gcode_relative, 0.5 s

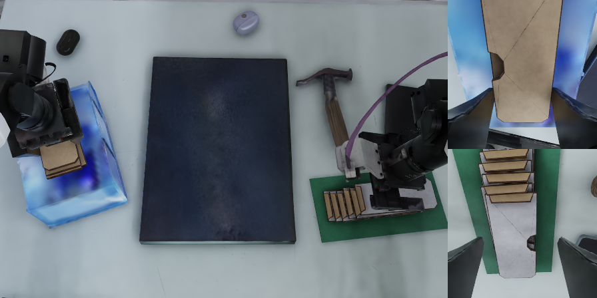R 271 -286 81, -3 35 -94, 100 7 0, 83. L 313 300 152, 32 13 -94, 35 -94 -1, 62. Camera -4 2 880, 39 1 -92, 2 -100 0

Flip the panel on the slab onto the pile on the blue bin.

T1 G91 G1 X-1.5 Y-2.6 Z-15.0 A-0.1 B-0.2 C1.0 S84.1
T2 G91 G1 X0.2 Y-0.2 Z0.0 A0.2 B-0.1 C-0.2 S50.3
